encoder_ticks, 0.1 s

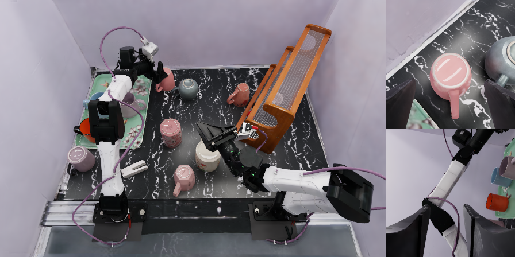R joints 64 66 24 55 35 78, 222 -7 278, 87 46 17, 20 -1 -98, 45. L joints -2 135 114 -8 39 19, 620 184 140, 66 -66 -36, -70 -71 1, 88. Camera -179 20 953, 50 1 -86, 0 -100 -1
2777,2804,2321,2669,2448,2937,45,2023,3582,3348,1954,2494,2265,88

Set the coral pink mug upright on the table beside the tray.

2777,2804,2321,2669,2448,2937,45,2022,3593,3351,1956,2494,2266,89
